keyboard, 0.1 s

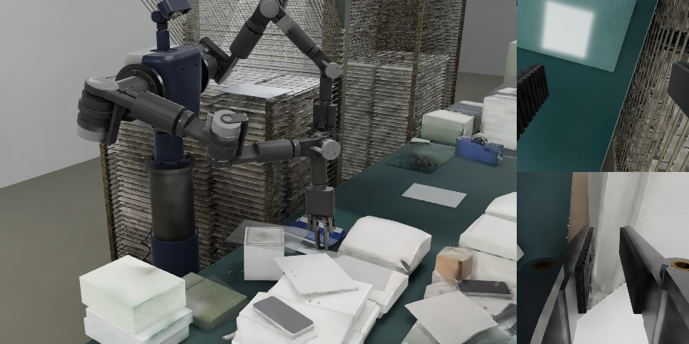R 202 829 1594, 8 100 -3, 91 -9 -40, 18. L 258 691 2124, 0 100 -2, -93 1 36, 75. Camera 951, 0 34 94, 100 0 0

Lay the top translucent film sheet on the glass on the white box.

R> a1 f1
